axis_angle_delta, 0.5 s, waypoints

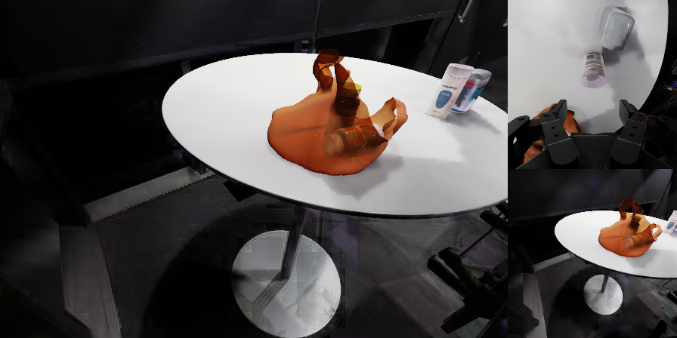R 511 -170 209, -13 35 -93, -95 -32 1, 62. Camera 264 528 261, 66 -42 -62, -52 -85 3

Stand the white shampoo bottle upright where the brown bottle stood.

done
